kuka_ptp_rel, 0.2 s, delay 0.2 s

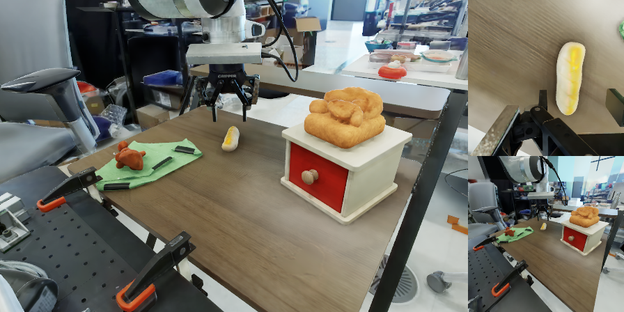R joints -6 42 15 -100 -17 141 -21, 654 88 64, 0 0 -100, -63 78 0, 66. Camera 233 -353 325, 60 62 -51, 69 -72 -5

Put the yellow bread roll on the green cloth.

PTP_REL {A1 0.53, A2 2.35, A3 -0.70, A4 1.33, A5 -0.27, A6 1.03, A7 0.06}
GRIP(66.2)
